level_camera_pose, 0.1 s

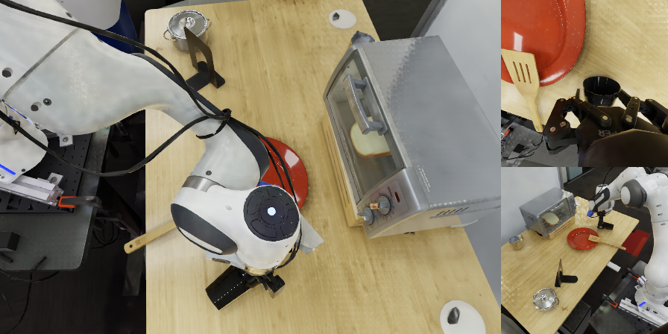R 7 711 108, -6 100 -3, 61 1 -79, 88. Camera 747, 0 90 44, 100 0 0
R502678277494600497561501421088

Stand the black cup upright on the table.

R502679277496600497560500420088
